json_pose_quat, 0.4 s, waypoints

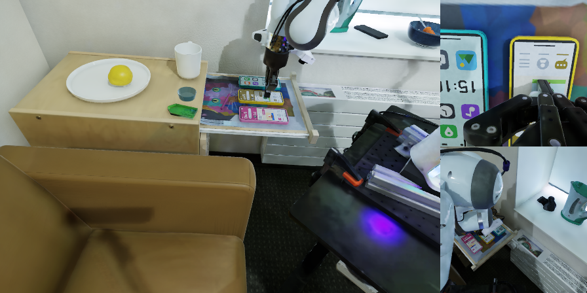R 506 -32 -13, -2 2 -100, -68 73 3, 0. Camera 99 624 490, 47 -51 -72, -69 -72 6
{"arm": {"position": [0.506, -0.032, -0.013], "rotation": [0.004, 0.365, -0.931, -0.013], "gripper": 0.000}}

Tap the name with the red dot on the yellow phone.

{"arm": {"position": [0.509, -0.032, 0.008], "rotation": [0.007, 0.360, -0.933, -0.007]}}
